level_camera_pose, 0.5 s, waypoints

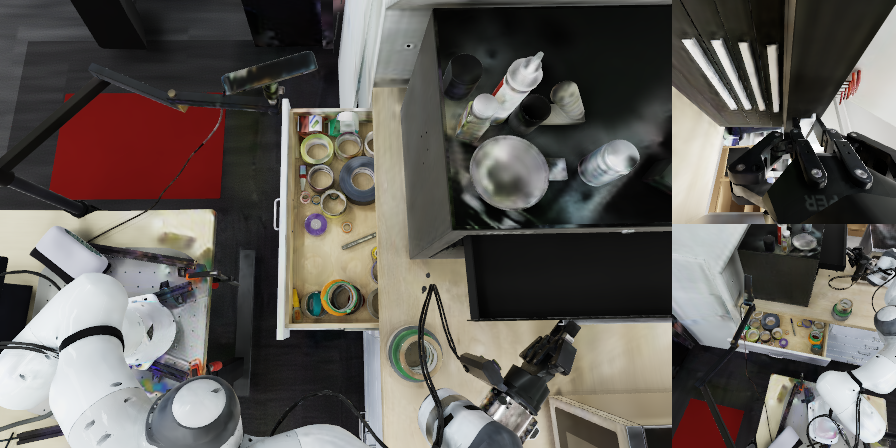R 425 745 -26, 66 0 75, 0 -100 -1, 21. Camera 1091, 0 97 22, 100 0 0
R606686243566500575500400499021

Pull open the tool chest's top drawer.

R607686236566500575500400500000
